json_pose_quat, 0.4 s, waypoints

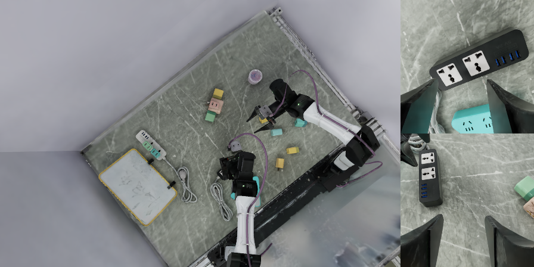R 373 -96 152, 5 95 -30, 100 -7 -3, 53. L 289 75 97, 45 -9 -89, -37 -92 -10, 61. Camera 408 153 1347, 6 -5 -100, -61 -79 0
{"right": {"position": [0.373, -0.096, 0.152], "rotation": [0.413, -0.596, -0.544, -0.422], "gripper": 0.053}, "left": {"position": [0.289, 0.075, 0.097], "rotation": [0.003, -0.953, 0.194, -0.235], "gripper": 0.061}}

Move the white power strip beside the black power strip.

{"right": {"position": [0.372, -0.097, 0.155], "rotation": [0.409, -0.593, -0.545, -0.429], "gripper": 0.052}, "left": {"position": [0.433, 0.221, 0.123], "rotation": [0.033, -0.879, 0.021, -0.475], "gripper": 0.062}}
